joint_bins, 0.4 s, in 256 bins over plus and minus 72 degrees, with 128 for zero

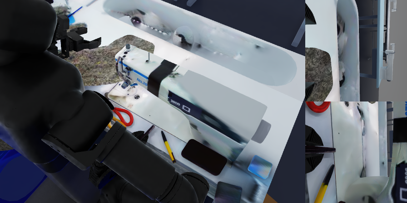R joints 169 -114 -79 -125 -21 -33 -87, 205 -225 23, 92 -8 -38, -8 -100 0, 13. L joints 19 9 3 -136 10 39 -5, 478 221 116, 95 -15 -27, -15 -99 3, 94. Camera -146 -502 908, 47 31 -82, 55 -83 0

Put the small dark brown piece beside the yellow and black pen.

122 127 134 129 127 127 126 77 128 128 128 128 128 128 128 255
